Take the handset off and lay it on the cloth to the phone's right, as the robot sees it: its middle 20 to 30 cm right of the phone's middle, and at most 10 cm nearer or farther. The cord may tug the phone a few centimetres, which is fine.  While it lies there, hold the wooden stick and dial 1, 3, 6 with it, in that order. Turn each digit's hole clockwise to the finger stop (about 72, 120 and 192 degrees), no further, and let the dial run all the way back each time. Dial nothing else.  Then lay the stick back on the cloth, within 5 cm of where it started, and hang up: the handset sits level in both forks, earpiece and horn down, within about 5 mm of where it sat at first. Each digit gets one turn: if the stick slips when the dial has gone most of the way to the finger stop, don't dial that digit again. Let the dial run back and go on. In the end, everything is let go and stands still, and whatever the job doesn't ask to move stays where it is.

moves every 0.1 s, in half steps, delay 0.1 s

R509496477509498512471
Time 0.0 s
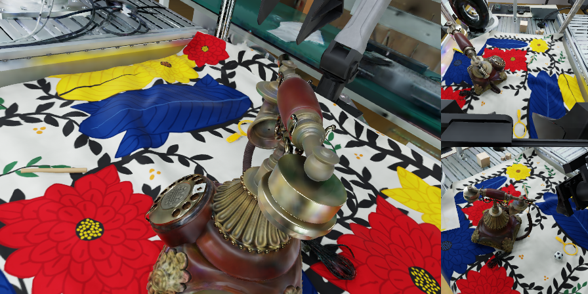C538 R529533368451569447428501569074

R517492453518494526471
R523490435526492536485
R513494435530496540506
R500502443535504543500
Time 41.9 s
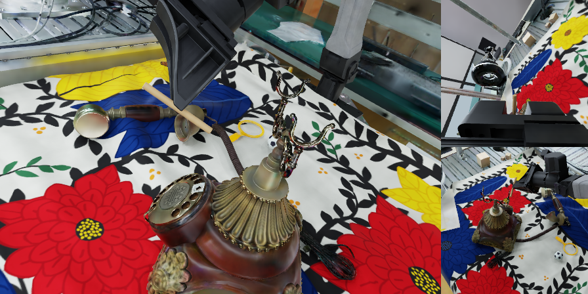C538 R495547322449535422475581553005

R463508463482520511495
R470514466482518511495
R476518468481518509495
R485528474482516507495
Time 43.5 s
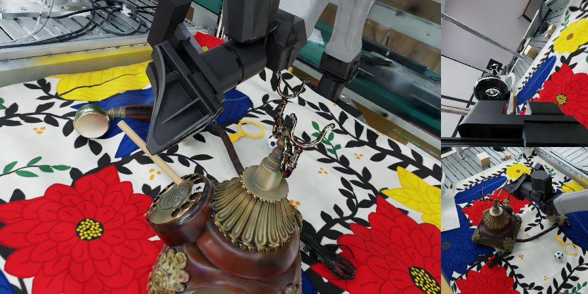C538 R491555312432518429476587544005

R499536487
R499536487
R499532487501498498495
R498526489
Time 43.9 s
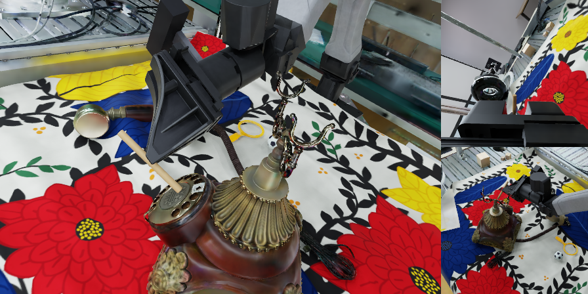C538 R491557312433519429477586545005

R498522489
R498522489
R498522489
R498522489
R497522490
R499518492
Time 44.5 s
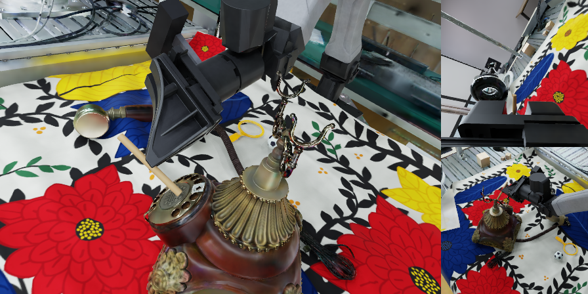C538 R491559311433520429477586545005

R499508494
R498496496
R498488496
R500492497
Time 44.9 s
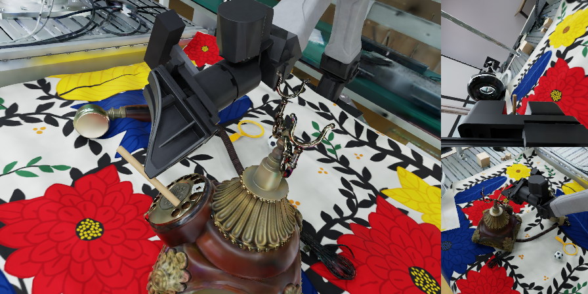C538 R491561310433520429478586545005

hold
hold
R502504501
R502504501
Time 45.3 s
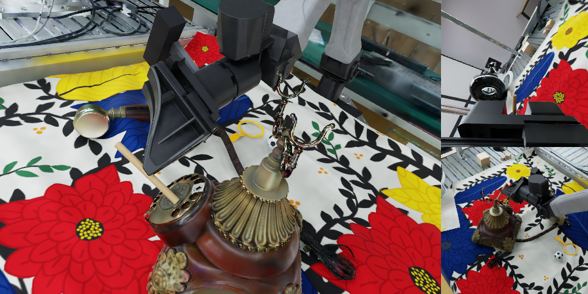C538 R491560310433519428477587544005

R502504501
R502504501
R502504501
R502504501
R502504501
hold
R503506500
R504506495
R504512495
R502516497502500497495
R500520497
R498518499
R498516499502500497495
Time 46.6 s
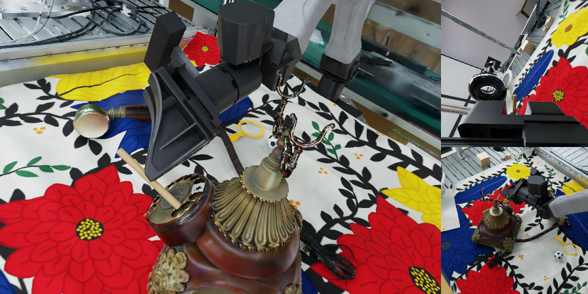C538 R491562310433520428477587545005

R498514499
R498512499
R498514499
R498516499504500498495
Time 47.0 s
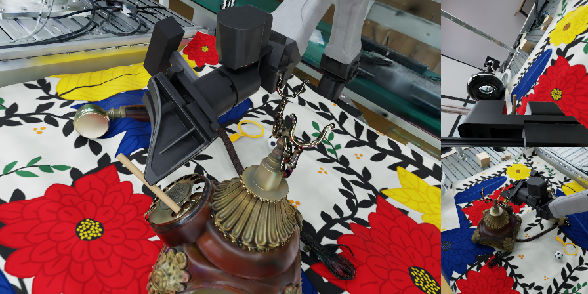C538 R491563310434521428478587545005

R498516499
R498514499
R498514499
R500514500
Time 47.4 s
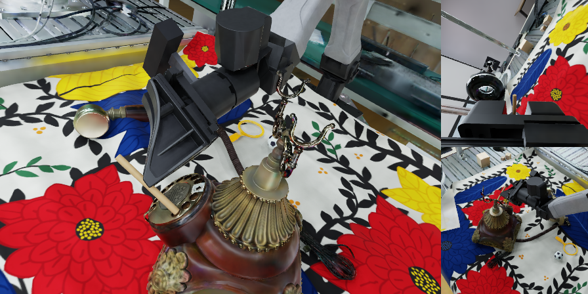C538 R491564309433521428478587545005

R500512500
R499512502
R499510502
R500510503
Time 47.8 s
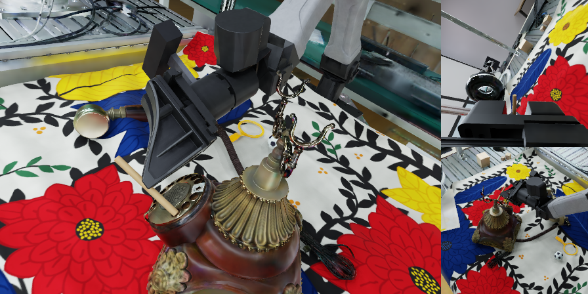C538 R491564309433521429478586545005

R500510503
R500508503
R500508503
R502508501
R500508503
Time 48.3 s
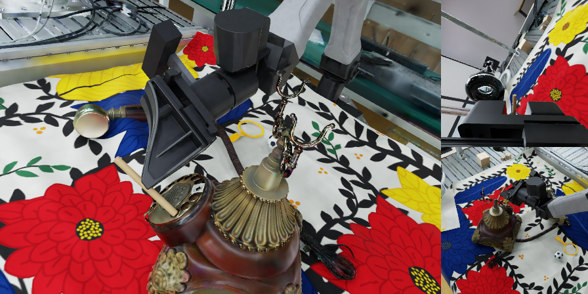C538 R491564309433521429479586546005

R500508503
R500508503
R500508503
R502508501
R499510502
R494512501
R490518503502502497495
R486520505
R487520508502502497495
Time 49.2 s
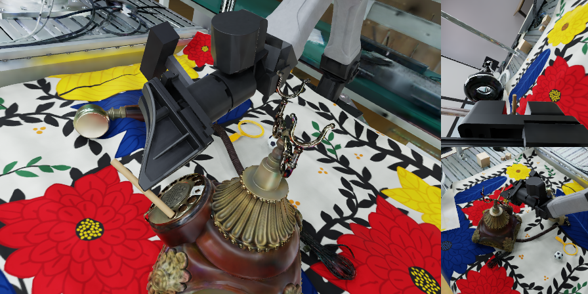C538 R490565309433522429479586546005

R488520509504502495495
R491520508
R490520510504502495495
R489522512
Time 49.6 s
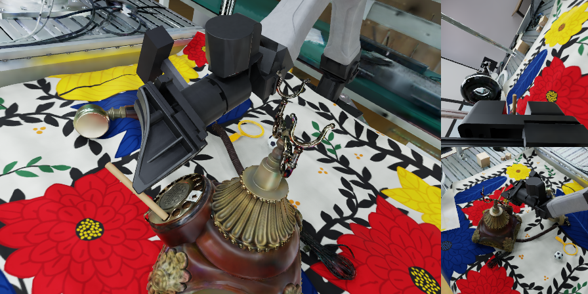C538 R488567310432523430480586548005

R487520515
R489520515
R487522518502504497495
R485524521504506495495
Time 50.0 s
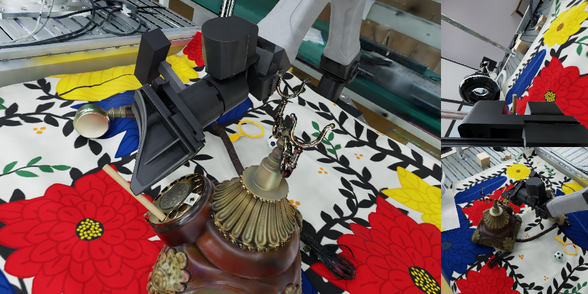C538 R488568310432524430481586548005

R483524523504506495495
R482526524504506495495
R481526526504506495495
R482526524504506495495
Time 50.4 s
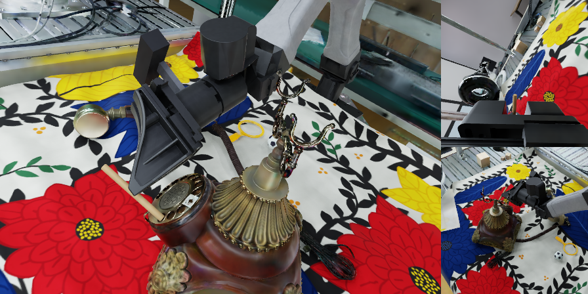C538 R487569310432524431481586548005

R483524523504506495495
R486520519504504495495
R490516517
R492514514
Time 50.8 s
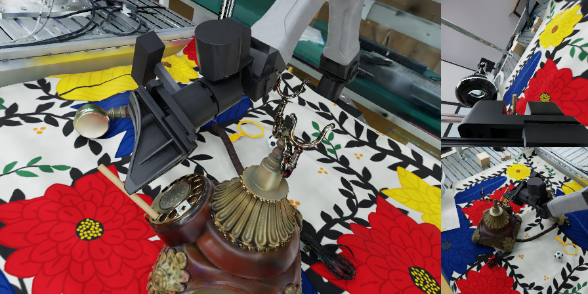C538 R486570312432525432482585549005

R493514512
R493512512
R495512511
R497510508
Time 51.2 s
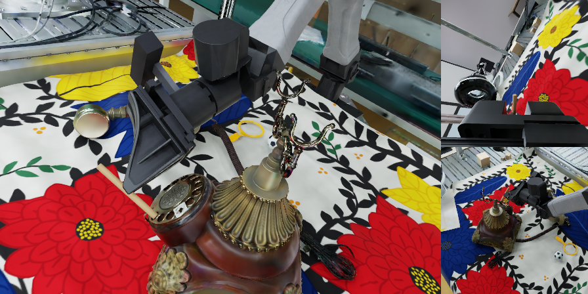C538 R485571313431526432483585550005

R500506503
R503502500
R503502500
hold
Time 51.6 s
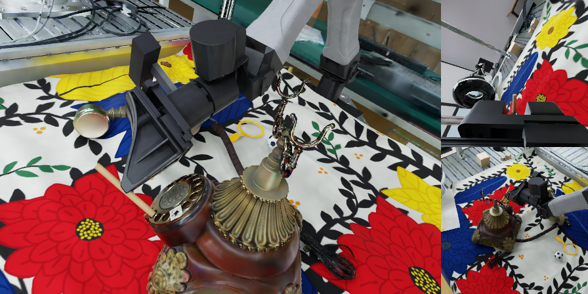C538 R485572313431527432484585550005

R503502500
R503502500
R503502500
R503502500
R503502500
R503502500
R503502500
R500492497498500503495
R496480492495500504495
R493466490492500507495
R489452485490500510495
R487440483488500513495
R486428482485500514495
R486428482485500514495
R486430482485500514495
R486430482485500514495
R486428482485500514495
R486430482485500514495
R486428482485500514495
R486432482485500514495
R488440486488500513495
R493450490489500512495
